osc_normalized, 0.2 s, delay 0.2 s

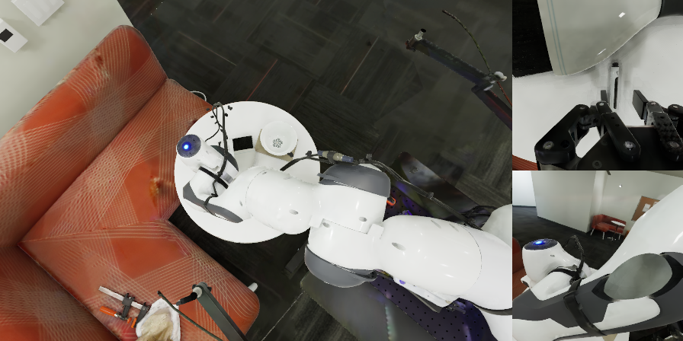R 682 183 32, -2 -2 -100, -71 70 0, 39. Camera 414 239 998, 15 -18 -97, -77 -64 0

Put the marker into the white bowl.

[0.000, 0.000, 0.000, 0.000, 0.000, 0.000, 0.10]
